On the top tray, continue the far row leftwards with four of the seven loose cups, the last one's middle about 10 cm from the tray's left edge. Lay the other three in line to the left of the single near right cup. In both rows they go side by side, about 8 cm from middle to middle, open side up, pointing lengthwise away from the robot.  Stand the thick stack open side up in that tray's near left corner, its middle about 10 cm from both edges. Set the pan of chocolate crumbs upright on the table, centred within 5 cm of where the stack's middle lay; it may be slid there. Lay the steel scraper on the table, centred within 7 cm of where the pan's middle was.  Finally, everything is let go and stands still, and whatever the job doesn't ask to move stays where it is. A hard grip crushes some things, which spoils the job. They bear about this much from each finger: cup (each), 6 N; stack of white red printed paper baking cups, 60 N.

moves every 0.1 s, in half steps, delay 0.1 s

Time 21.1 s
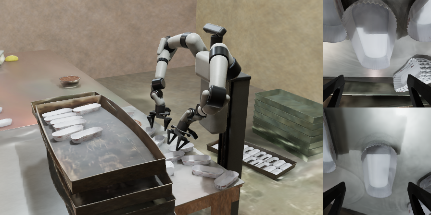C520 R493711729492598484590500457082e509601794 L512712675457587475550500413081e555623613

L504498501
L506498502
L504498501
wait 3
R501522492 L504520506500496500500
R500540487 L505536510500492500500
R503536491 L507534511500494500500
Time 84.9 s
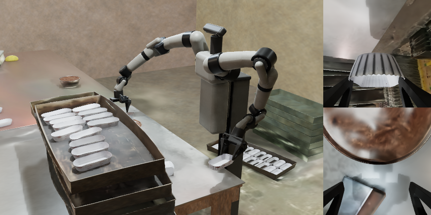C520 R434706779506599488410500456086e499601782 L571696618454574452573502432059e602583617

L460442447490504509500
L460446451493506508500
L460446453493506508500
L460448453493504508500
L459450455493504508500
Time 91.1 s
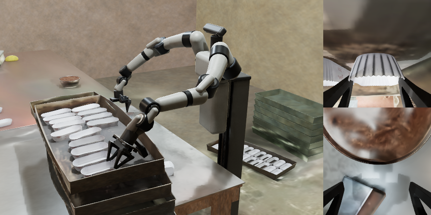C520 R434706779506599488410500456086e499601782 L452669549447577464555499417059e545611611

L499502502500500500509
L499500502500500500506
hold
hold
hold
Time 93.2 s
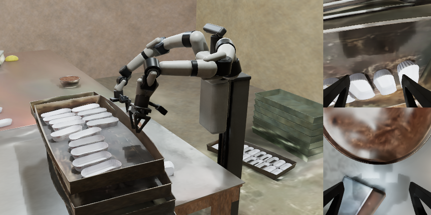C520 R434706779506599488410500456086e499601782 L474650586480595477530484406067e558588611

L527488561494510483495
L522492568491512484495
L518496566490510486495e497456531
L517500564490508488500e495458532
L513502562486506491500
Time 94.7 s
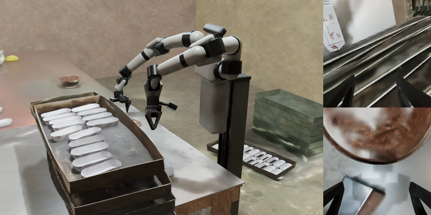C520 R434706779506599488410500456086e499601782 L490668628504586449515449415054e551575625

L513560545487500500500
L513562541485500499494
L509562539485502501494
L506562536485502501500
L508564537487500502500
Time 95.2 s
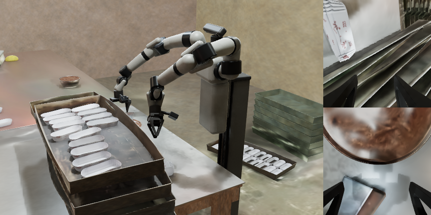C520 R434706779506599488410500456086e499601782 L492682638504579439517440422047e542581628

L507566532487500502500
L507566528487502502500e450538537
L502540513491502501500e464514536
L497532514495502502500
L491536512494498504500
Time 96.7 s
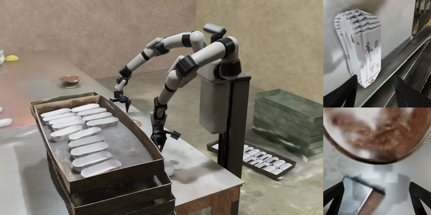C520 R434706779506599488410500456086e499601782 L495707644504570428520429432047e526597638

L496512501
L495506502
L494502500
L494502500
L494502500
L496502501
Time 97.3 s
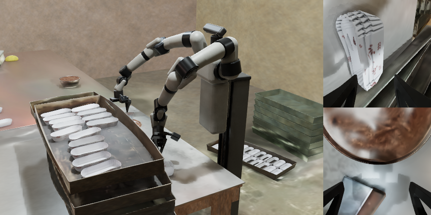C520 R434706779506599488410500456086e499601782 L495709644504570428520429432047e526599638

hold
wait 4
R499524502 L498512487497496501500
R497548503 L500526477499492502500
R503560499 L503530474500494500500
R508556496 L504526476
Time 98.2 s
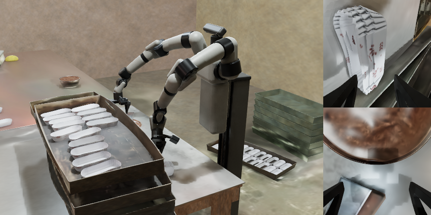C520 R433711779506599488410500457086e497605781 L494712642505569428522429433047e525601638

R501542496 L504520478
R498534499 L505516481
R501528498 L504514482
R503526497 L504512484
R507514488 L505506485499498497494
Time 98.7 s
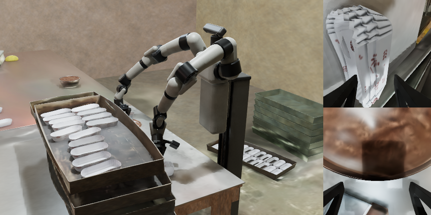C520 R434720779507599488410501457086e495612778 L494716638505569428523429433047e526604637

R510506478 L506502489501498498494
R520502469 L507498486501498498488e511504483
R520496463 L506498483501500498488e513504481
R527496456 L511498483499500497488
R527496455 L514500484499500497488
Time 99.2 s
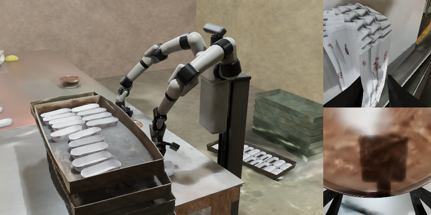C520 R438721773507599489410501457087e496609779 L495717634505570428524429433029e527605635

R530496453 L512498485501500498488
R529496451 L511496481499500497489
R529496451 L508494484501500498491
R530498453 L507494488500500500492
R529498451 L503494491500500500495e512500485
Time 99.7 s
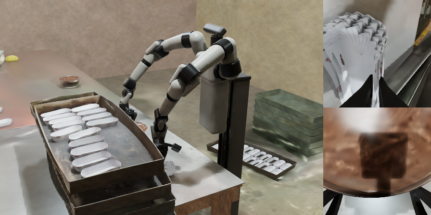C520 R444721762506599489410501457087e498604780 L497717630506569428523429434005e529605633

R529498451 L503498497e509504486
R527500448 L516490502
R528500446 L531484507499498497500
R527500444 L541470504499492502504
R529500438 L538454495499484508500
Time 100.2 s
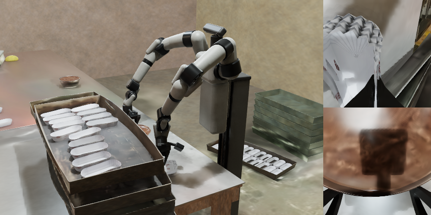C520 R450720752506599489409501458087e498601780 L501716632506571430523430432002e531603630

R529500438 L542440484501476509500
R528500440 L542432479500470511500
R519502460 L524452481499480508500
R521502459e497506501 L520454482500480506500
R525502456e498506499 L526444482503472510500
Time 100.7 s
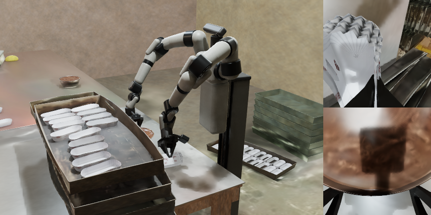C520 R455720741506599489410500457087e497601778 L509705630512573433540434436002e540592625

R531502445 L524432475503468514500
R532502441 L515428469503468516500
R533502438 L517430472503468514500
R532502435 L516432474504468512500
R533500440 L510432472503468514500
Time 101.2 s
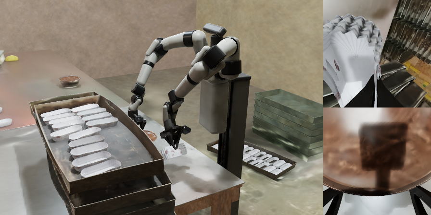C520 R460720731505599489409500458087e496602776 L515691624521577440562442447002e553582621

R531500443 L510430472505468515500
R531500443 L509428469505468515500
R530500441 L508426467505468515500
R532502441 L508428467503470514500
R533502444 L508428467504472512500
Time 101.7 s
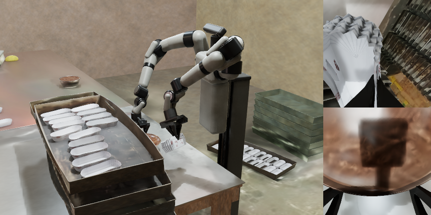C520 R465720720505599489409500458087e494603772 L517675616526582450581453465002e570574620

R528502457 L507450481504482508500
R528502459 L502450477504482508500
R528502459 L503442469505478508500
R526502458 L498442465503480510500e535480515
R530502453 L495444462503480510500e528482517
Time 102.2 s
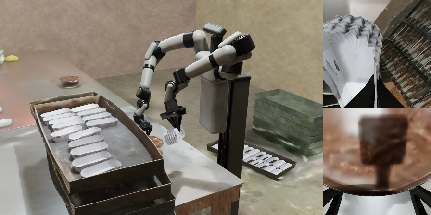C520 R469720712505599489410500457087e492605768 L517662610527586458590461479002e581570621

R531502452 L490444462505480510500
R528502459 L486450467505484510500
R532502452495498496500 L488454464505482510500
R536502449 L488458464505480508500
R537502441495498496500 L480458455505478510500
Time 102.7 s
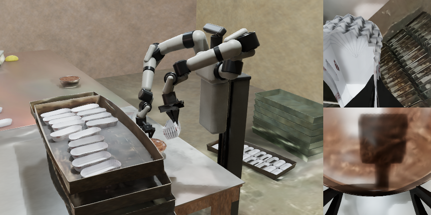C520 R472720703505599489409500458087e490607764 L514651600525590465595470493002e585568622

R540502438493496495500 L479468458507480511500
R541502440493498495500 L480482461507480509500
R540502444495498496500 L476486459507480511500e478496503
R538502444495498496500 L468488459506478513500e470498502
R538502442493498495500e495532479 L463488461506478513500
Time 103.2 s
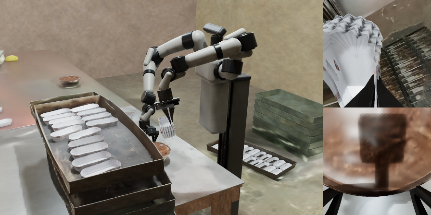C520 R478720691506599486410500457087e488611758 L509645588522594473597480511002e582568622

R538502444493498495500e497532480 L456490463507478515500
R539504446495498496500 L461504462508476514500
R537502445495498496500 L464514464509476512500
R537502445493498495500 L460516464508478514500
R536502447495498496500 L457518465506478513500
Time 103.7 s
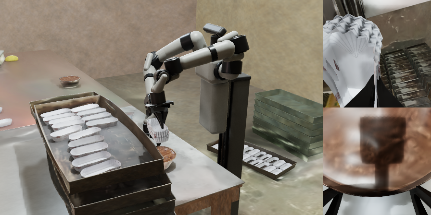C520 R485720679508598483410500457087e488617752 L499644576515597481595491530002e574571620

R532502448495500496500 L461522467507478511500
R526502463 L475516487506488507500
R522502468 L477518492504492506500
R519502471 L474518489504490508500
R524500464496498499500 L474520484504490508500
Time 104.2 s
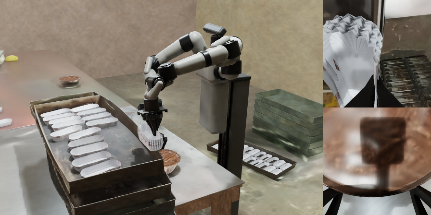C520 R489720670509598481410500457088e487621747 L492648569510598485590497543002e566575618

R520500475 L487516495503494503500
R515500482 L487512500
R515502482 L485510501503498503500
R516500478 L485512499
R516500480497500497500 L489514500503498503500
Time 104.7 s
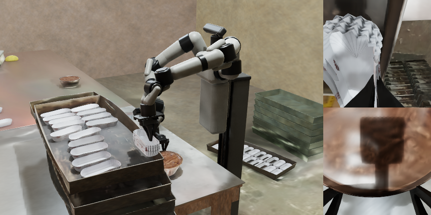C520 R492720665509597480410499456088e488623744 L489653566509599486588499547002e562578617

R515500482 L489512500
R514500484 L489510500
R515500482 L489508500501498503500
R513502488 L491504501
R510502491 L492500504
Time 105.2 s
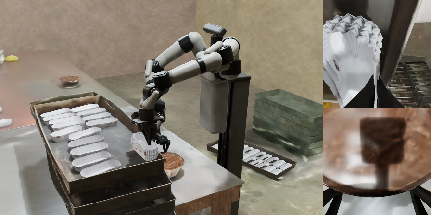C520 R493720662510597479410500456088e488624742 L487656566508599487588499548002e560580616

R508500495 L495496502
R508500496 L495496502
R508500496 L495496502
R506502496 L495494502
R506502496 L497496501
R508500496
R507500498
R505502498
R495494519 L486510493
R486486539 L470522483
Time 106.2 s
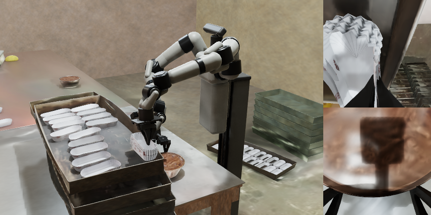C520 R494720662510597479410500456088e488624742 L486656565507599487587500549002e559581616

R476484559501502498500 L478540490
R460488575504504501500 L495552502502502494500
R464494581506504500500 L501542503
R465496579506504500500 L503530497
R464494574506504502500 L501520496
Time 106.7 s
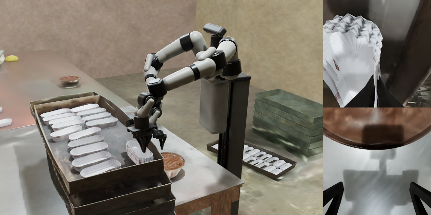C520 R488717674510597478409500458088e488617752 L482663564507599488587499550002e553586616

R466496577506504500500 L501518498
R466498577506504500500 L503514499498502499514
R463496578506504502500 L503506499498502499511
R466496577506504500500 L503502499498502499519
R466498577506504500500 L502502501498502499512
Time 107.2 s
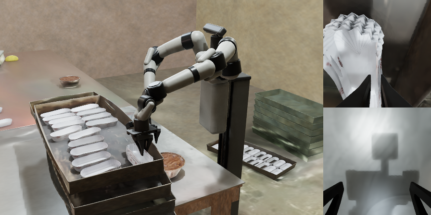C520 R480716691510598482408502461088e489610762 L482666564507599488587500550015e552587616

R462498575506504500500 L502502501501502498507
R463500578506504500500 L504504499
R460500579506504500500 L506488500
R462500580508504501500 L506474500
R463498578509504499500 L508454501
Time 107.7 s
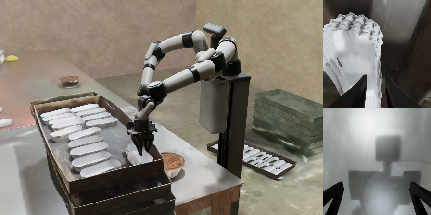C520 R472716707510598485407504464088e492605770 L483665564507599488587500550023e553586616

R466498577507504498500 L508436503
R463498578507506498500 L507434505
R466500581509506499500 L507436505
R465498579509504499494 L506448507
R466498577510504497494 L504456508
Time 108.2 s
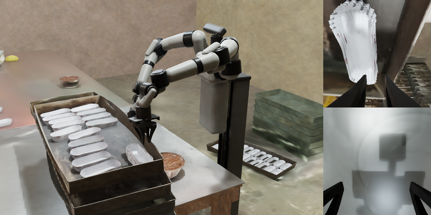C520 R464716724511599489406507468086e495602776 L485652563507599487587500550023e556581617

R465496579510504497494 L504466508
R466496577508504496500e511498521 L504470508
R464494576508504496500e511500521 L502482507
R464496576510506497500 L500490506
R471500579510506495495 L500498506
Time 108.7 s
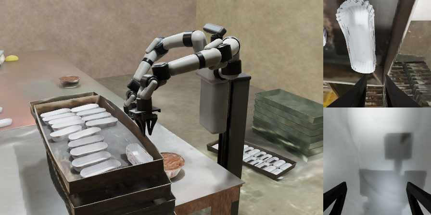C520 R454715741514599495405512471079e497601779 L485645563507599487587500550023e558578618

R471498574510504497495 L500498506
R466494575509506499495 L501498504
R470494576510506497500
R471494579511506498500
R472492577511504498500
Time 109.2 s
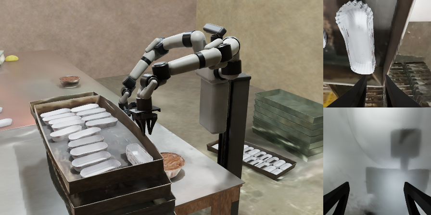C520 R446714758516599502404516476072e498601780 L485645564507599488587500549023e558578618

R473492575511504498500
R473492575513506498496
R475492574513506498494
R476490572513506500495
R475490569514504503500
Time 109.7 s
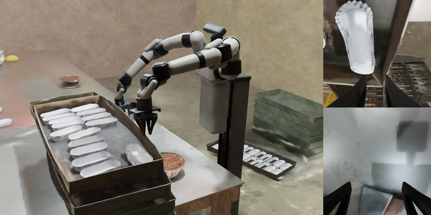C520 R439712776517598511403518483066e497602780 L485645564507599488587500549023e558578618

R477490568514504503500
R479490569514506503500
R479488569516506504500
R479488569518506504500
R479488569518504504500
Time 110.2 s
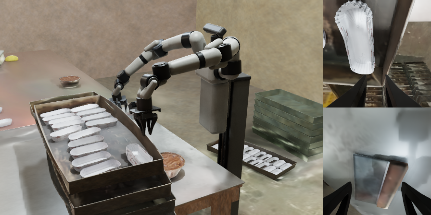C520 R432709794513597522402516491066e496604780 L485645564507599488587500549023e558578618

R481490570517506506500 Le495494509
R483490570517506506500 Le495494509
R489494543511504504500 L492496497
R491498537511502504500 L492494499
R488500538511502506500
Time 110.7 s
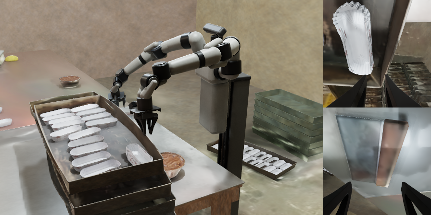C520 R428707809511594534401512497066e495607778 L486645565508599489587499549023e558577619

R486498544512504509500 L501502496
R492496533509502505500 L501500496
R492504523507500505500
R491510518505500504500
R496512518506502502500
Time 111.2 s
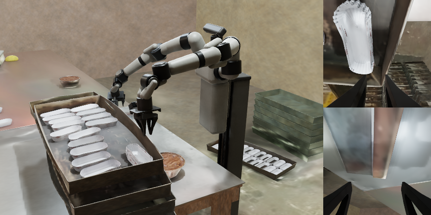C520 R426707816507591540400508500066e494609777 L486645564508599488587499549023e558577619

R496510516
R493508512505500504500
R493508512505500504500e499512502
R495508515506500502500
R500506517
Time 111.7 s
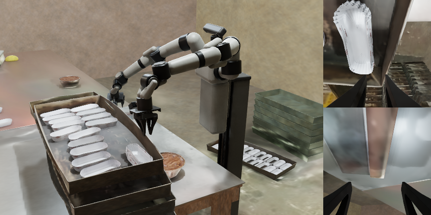C520 R425710819506590542400506501066e493613775 L486645564508599488587499549023e558577619

R504504512
R501500504
R497498501
R497496503
R499496504
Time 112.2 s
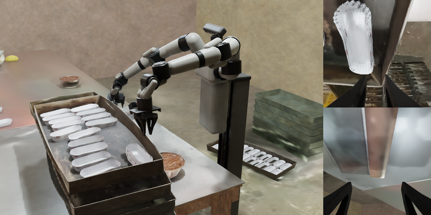C520 R425711820506590543400506502066e492615774 L486645564508599488587499549023e558577619

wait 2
R501498504
R499524502502502501500
R499546502
R505548493498502499500
R507548486
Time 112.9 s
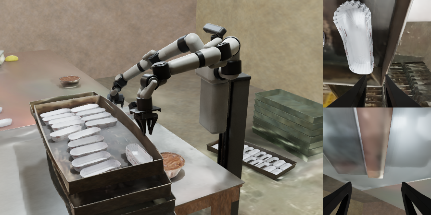C520 R424714822506589545400505504066e491619772 L486645564508599488587499549023e558577619

R500538494
R501534498
R505530498
R510528497
R507520498
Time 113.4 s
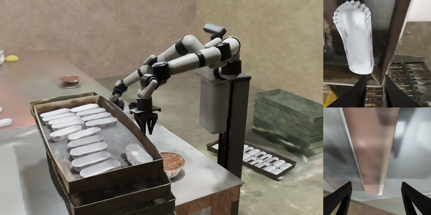C520 R424723820505590543400504503066e490626770 L486645564508599488587499549023e558577619

R504514499
R505514504
R504516506
R506514507
R509510505501500498495
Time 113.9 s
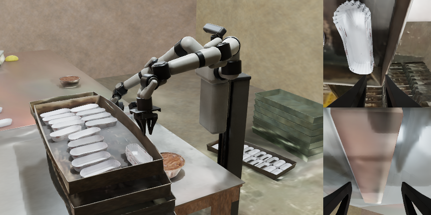C520 R423727819505590543400504502066e491630772 L486645564508599488587499549023e558577619

R507502505501500498495
R501498504500502500490
R501498504500502500490
R501496503500502500490
R505498504501500498490
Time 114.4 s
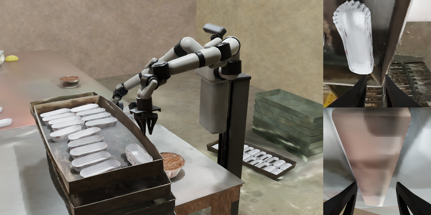C520 R424727819505590543400505502050e492631773 L486645564508599488587499549023e558577619

R502500501500500500490
R501500503500502500490
R500500500500500500490
R499498502500500500490
R500500500500500500495
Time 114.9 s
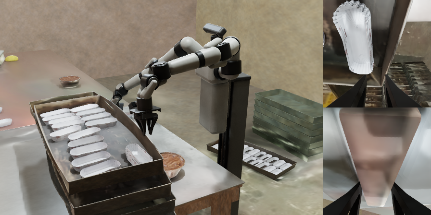C520 R425728819506590543400505503039e492631773 L486645564508599488587499549023e558577619

R500500500500500500495
R500500500500500500495
R500500500500500500505
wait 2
R500492500
R500484500
R497472501
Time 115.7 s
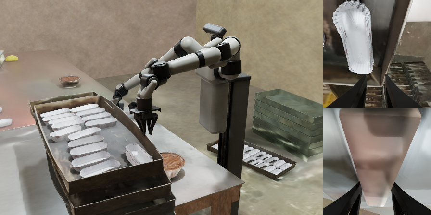C520 R426727819508590543400507503039e492629772 L486645564508599488587499549023e558577619

R487460500
R487458476
R493462455
R496470435
R493472421497498508500e512442526
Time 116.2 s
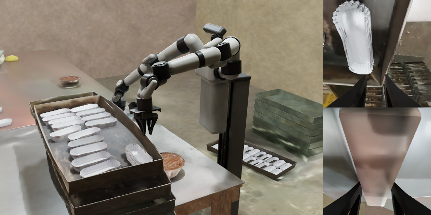C520 R429721815509589545400509503039e491620770 L486645564508599488587499549023e558577619

R498480423498498506500
R509482446
R514486450
R511490436
R506492430
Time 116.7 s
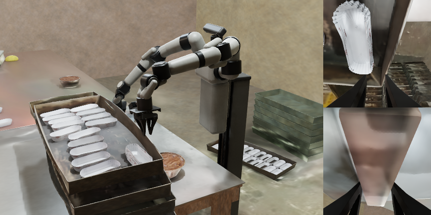C520 R432719799508589544400508503039e493612772 L486645564508599488587499549023e558577619

R508494431
R508496431
R509500422
R509502422
R510502425
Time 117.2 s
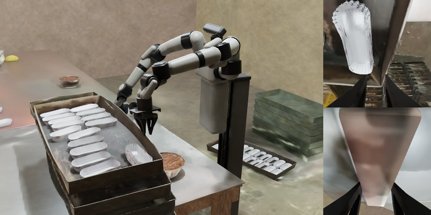C520 R437718783508589544400507504039e492609770 L486645564508599488587499549023e558577619

R512504428
R510508425
R510512433
R509514440
R508518456
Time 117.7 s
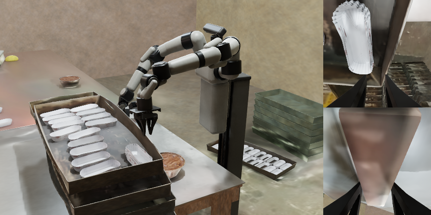C520 R440720768507589545400506504039e490611765 L486645564508599488587499549023e558577619

R506522466
R501524479
R497520490
R495516496
R492512493
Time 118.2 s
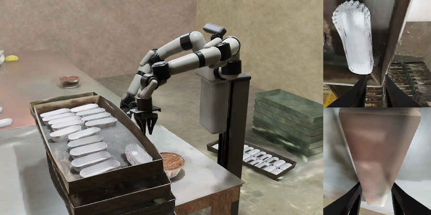C520 R443725763508589545400507504039e489615762 L486645564508599488587499549023e558577619

R491506490499498504520
R493502491499498504520
R493500491499498502513
R493500491
R495500492
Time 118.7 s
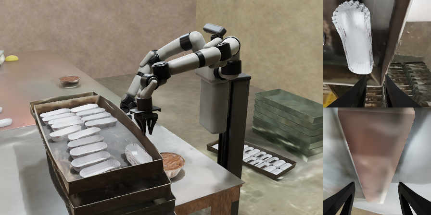C520 R442726763508589544400507504057e489616762 L486645564508599488587499549023e558577619

R495500492
R498500493
R501482496
R504466499
R507444505
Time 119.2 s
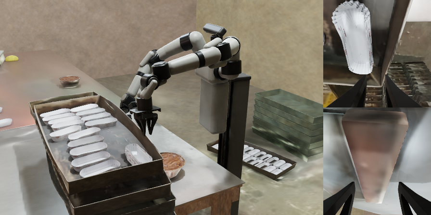C520 R442725760506590543400506502057e489614762 L486645564508599488587499549023e558577619

R510434521
R515420523
R518410515e524432541
R510440512e517458530
R503478516
